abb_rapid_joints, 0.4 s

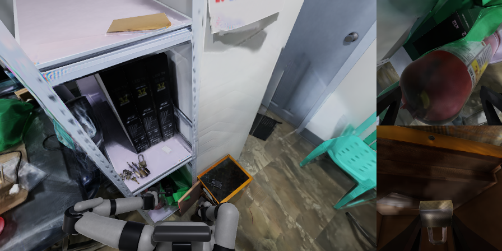R joints -13 -8 -96 -10 -54 34 -23, 353 -167 93, 47 -39 -79, 64 77 1, 32. L joints -85 72 -113 -141 14 53 4, 302 185 523, 58 2 -82, -82 2 -57, 89. Camera -88 -32 1579, 64 2 -76, 1 -100 -2
T_ROB_R: MoveAbsJ [-13.3,-7.8,-95.8,-10.1,-53.8,34.5,-22.8], vmax, fine, tool0;
T_ROB_R: g_MoveTo 31.6;
T_ROB_L: MoveAbsJ [-84.5,72.2,-112.7,-140.8,14.1,53.0,3.9], vmax, fine, tool0;
T_ROB_L: g_MoveTo 89.1;

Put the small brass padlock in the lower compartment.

T_ROB_R: MoveAbsJ [-3.2,0.4,-37.4,-29.1,-115.9,25.7,-33.0], vmax, fine, tool0;
T_ROB_R: g_MoveTo 9.3;
